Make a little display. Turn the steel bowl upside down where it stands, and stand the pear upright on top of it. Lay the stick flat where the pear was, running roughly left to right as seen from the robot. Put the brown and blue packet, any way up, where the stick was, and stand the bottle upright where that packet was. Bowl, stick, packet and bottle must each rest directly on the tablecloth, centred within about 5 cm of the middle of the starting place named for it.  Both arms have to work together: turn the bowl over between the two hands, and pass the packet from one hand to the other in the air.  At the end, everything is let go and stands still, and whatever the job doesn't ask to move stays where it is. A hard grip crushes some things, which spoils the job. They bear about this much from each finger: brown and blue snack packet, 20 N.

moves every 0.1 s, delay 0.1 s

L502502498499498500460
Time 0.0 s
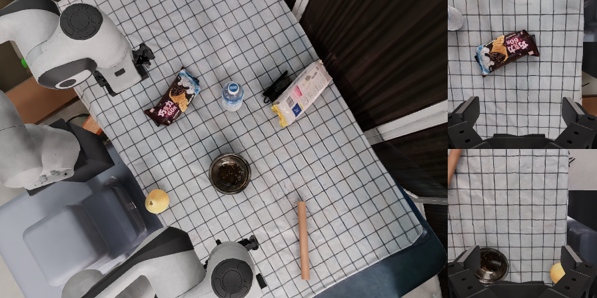C585 R503761211499600499412499452085e400677155 L442759322504600501413504451085e336678262

L504504497499496499460
L513516488496486497460
L521526480494477496465
L530538472490469495474
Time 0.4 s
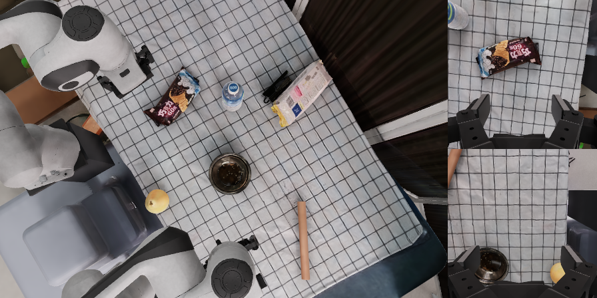C585 R503761211499600499412499452085e400677155 L446762319507600497421504438060e338677263

L535541469488463495483
L536544467486461496492
L537544465485461497500
L538543465484462498500
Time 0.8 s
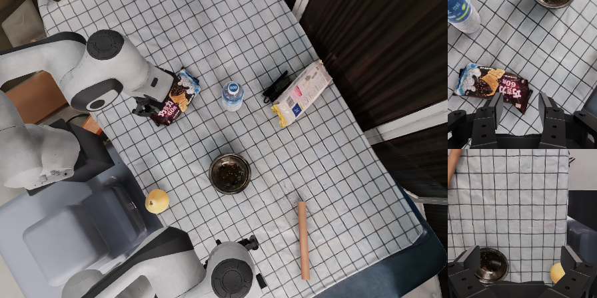C585 R503761211499600499412499452085e400677155 L459779306518597485466492406038e350673267

L537543465483463499500
L537543465481463500500
L538543466480463501500
L538541467479466503500
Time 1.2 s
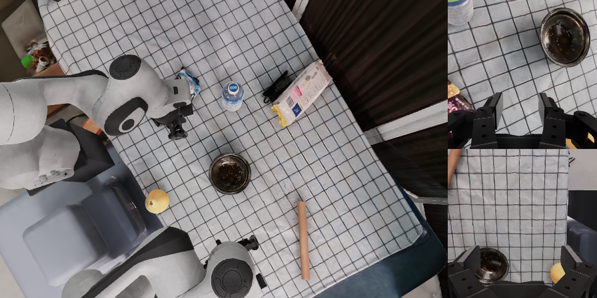C585 R503761211499600499412499452085e400677155 L474798291530592473522466408038e370670276

L537540468479467503500
L530529475484475502500
L521522482489483502500
L511509491494491501500
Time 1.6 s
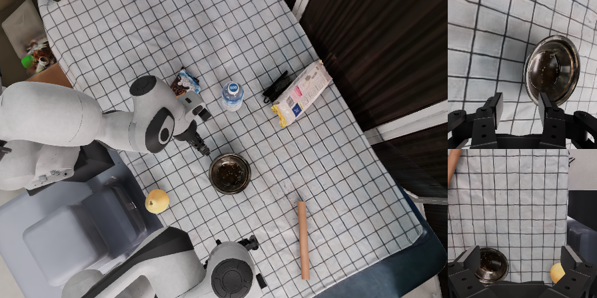C585 R503761211499600499412499452085e400677155 L487813280539585464558448438038e393673283

L505504497498497500500
hold
hold
hold
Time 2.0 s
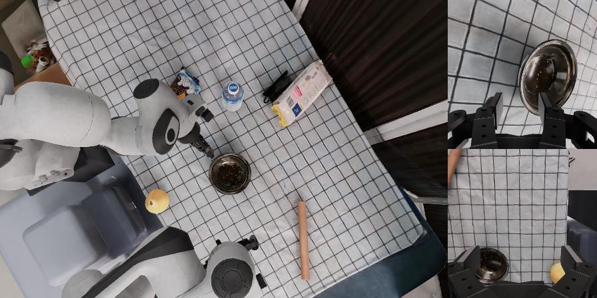C585 R503761211499600499412499452085e400677155 L489814278540584463561446443038e397674283

hold
R500501501501501501460 L501501499
R500502502502502501460 L502503498
R501507507506507504463 L506512495
R502511512509511506473 L509520492
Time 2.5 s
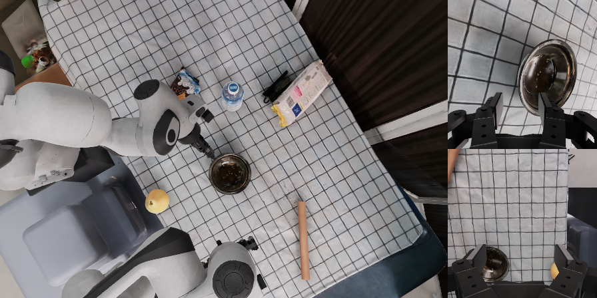C585 R503762212498600502411499455068e401677155 L489815278540584463562446443038e398675284

R504516517512515510482 L513526490
R504518520513517512492 L514527489
R504518522514518514500 L513523491499500499462
R505517522513518514500 L510519492500500499462
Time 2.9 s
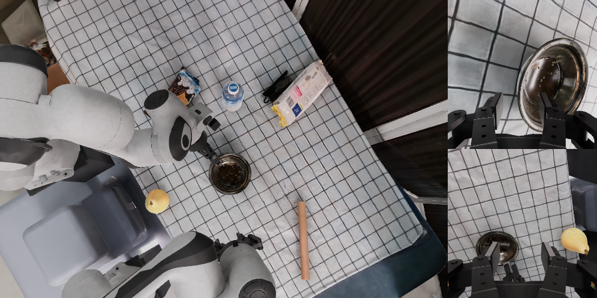C585 R504768219485597521404490476045e409674157 L493825273540584463562446443037e409680285

R504517523512517515500 L506509497500500499464
R504517522512517516500 L502503499500499500473
R504517522511516518500 L500500500500500500482
R505517521511516519500 L500500501500500500491
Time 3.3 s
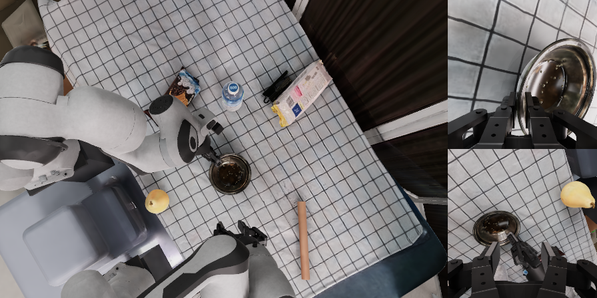C585 R505776228472586543405470498045e422671162 L495829272540584463562445443009e414683286

R505517523510515520500 L500497501501500501491
R505517522510514520500 L500495502502501501491
R504516521509512521500 L498482505508502505491
R505516521509512522500 L496474507511503508491
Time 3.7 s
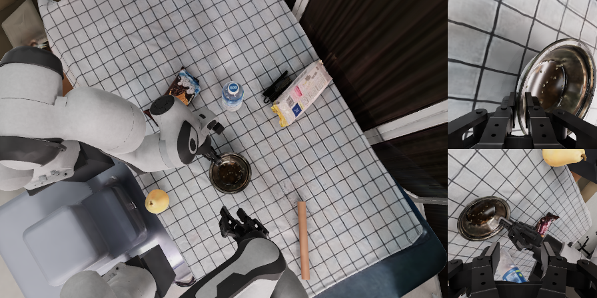C585 R506783236460568562419442512045e437670170 L496828273539586465562448441009e413683285

R504509513505507512500 L497477504509502506491
R504510513505506513500 L497482505506502506491
R501502509503504509500 L495483510509502507491
R504512512505505514500 L498475507510503508491
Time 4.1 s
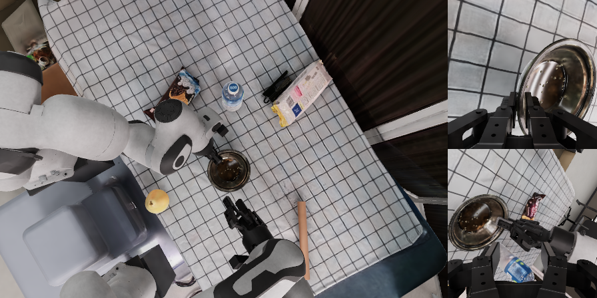C585 R506787242454553571436425515045e450672177 L495819275530592476564461433009e405678281

R504508508502504509500 L494472505511503509491
R504509513505505515500 L494473508511503511491
R503505508503504510500 L495476512512502510491
R504511512506504515500 L495464513515504512491
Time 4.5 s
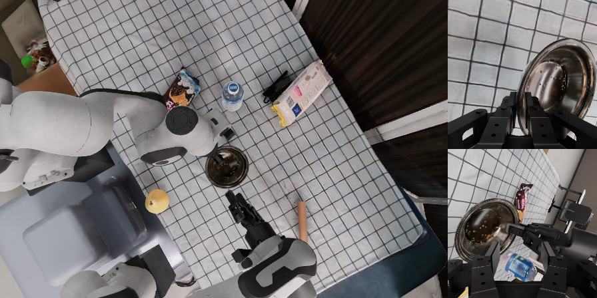C585 R507790246451543576450415515045e459675183 L494810277520597487564477427009e396674280

R504514516505505520500 L494457515518506515491
R505517521507505526500 L495448517521505518491
R505519520505503522500 L497450516519505518491
R503512520505502518500 L495457513518505518491
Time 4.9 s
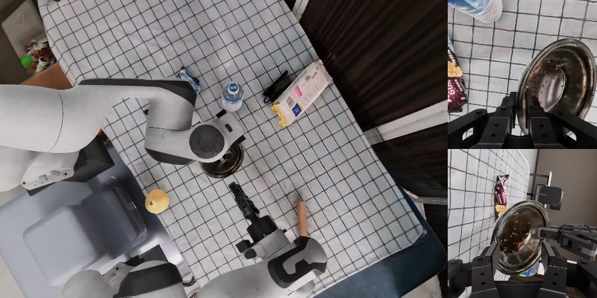C585 R508797253447518583481402510045e475685192 L491790283497599514558513420009e388672280

R496505523503502511500 L497468512513503513491
R489505527502501506500 L499475510510502509491
R482504531 L498489506504501505491
R481504533 L498497504502500503491
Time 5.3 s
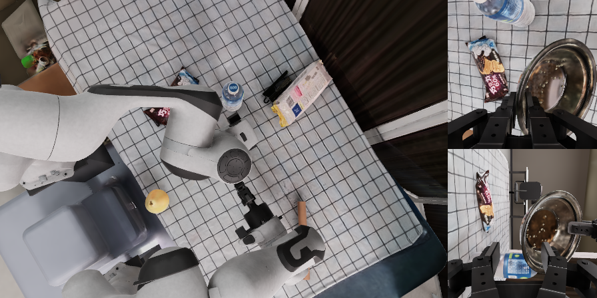C585 R505800263446507584496400505045e482692197 L490777286481593530550536421009e391672279

R485503526499501500460
R488501520499501500460 L499500502
R496500509500501500460 L500499502
R498500504500501500468 L500499502
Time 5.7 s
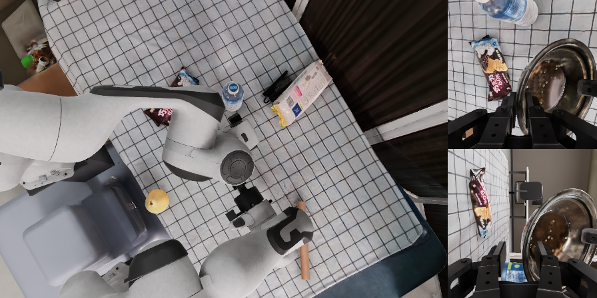C585 R499801272446507584496400506032e479691200 L490777287480593531550537421009e392673278

R501501500500501500478 L500499502
R501504499499500500487 L500498502
R501504499499500499490 L500498501
R501504499499500499490 L499498501
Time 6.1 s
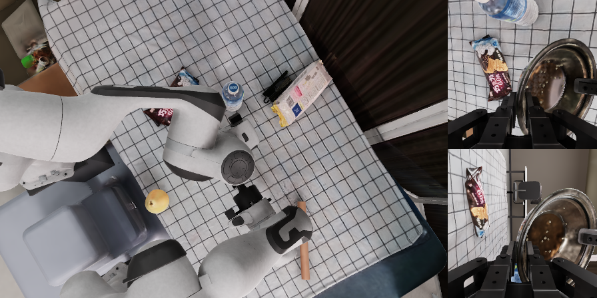C585 R498800274446506584497400505011e479691200 L490777287480593531550537421009e392673278

R500505499499500499490 L499498501
R500505499 L499498501
R500505499
R501505498
R501505498
R501506498
R501506498
R501506498
R501506498
R501506498 L500500501500500500529
R501506498 L500500500500500500529
R501506498 L502493498500500500528
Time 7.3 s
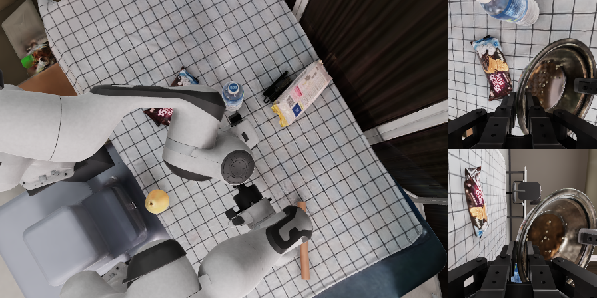C585 R498799274446506584497400505011e479691200 L490777287480593531550537422010e392673278

L504489494500500500519
L508474486500500500540
R500498500 L509461480499500500540
R500499500501500499490 L500472483496498500540
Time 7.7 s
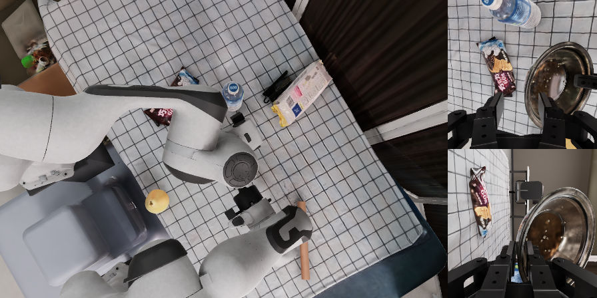C585 R499801273447508584496400506011e479691200 L491770286480593532549538422038e391672278

R500499500502500497490 L489493490493496501540
R500499500509499487490 L472518496489493503532
R500500500515498477490 L463521496486492503524
R499501500522497466490 L457522496484491503515
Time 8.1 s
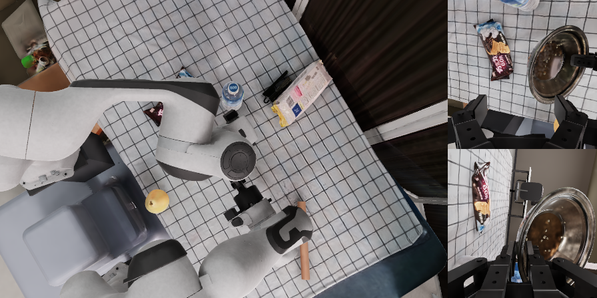C585 R499801273447507584481402497011e479691200 L484763282475595520554531422074e385671279

R499501500526497458490 L457523496483490502507
R499502500528497455490 L457524496483490503500
R499501500527497457490 L457523496484490503500
R499501500517498473490 L476514496491494502500
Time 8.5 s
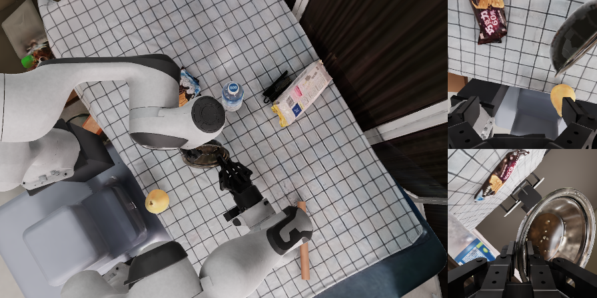C585 R499801273447507584431438462011e480691199 L465771282468595494564516425085e373669282

R499502499517498472490 L476515497491494502500
R500502499524497461490 L468517495488492504500
R500502499517498474490 L472516498490494503500
R501504497518498473490 L473515500490494502500
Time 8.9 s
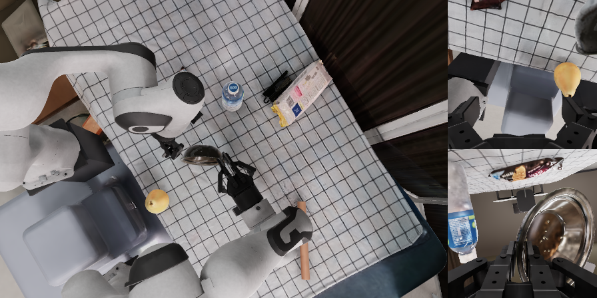C585 R499801273447507584416485448011e480691199 L454775281465591479569510428085e366669283

R502505497525497463490 L470515494488492504500
R502504497518498474490 L473516497490493504500
R502505495519498473490 L477514501493494502500
R504505494525497464490 L477511496491494504500
